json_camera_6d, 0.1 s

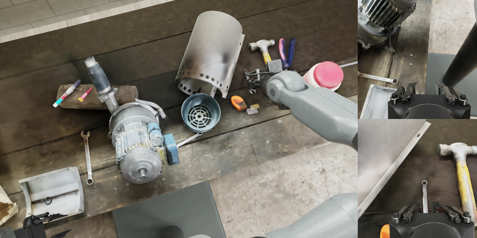R 276 -147 1118, -10 -19 98, 97 -23 6, 22. L -320 297 829, 46 5 89, 37 90 -24, 40. Camera 1073, 0 -26 -97
{"right": {"position": [0.276, -0.147, 1.118], "rotation": [-0.213, -0.954, -0.213, 0.972, -0.230, 0.057], "gripper": 0.022}, "left": {"position": [-0.320, 0.297, 0.829], "rotation": [0.808, -0.437, -0.397, 0.368, 0.898, -0.239], "gripper": 0.040}}

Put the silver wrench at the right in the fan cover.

{"right": {"position": [0.275, -0.148, 1.123], "rotation": [-0.214, -0.954, -0.212, 0.971, -0.231, 0.056], "gripper": 0.021}, "left": {"position": [-0.319, 0.297, 0.829], "rotation": [0.807, -0.437, -0.397, 0.368, 0.898, -0.241], "gripper": 0.040}}
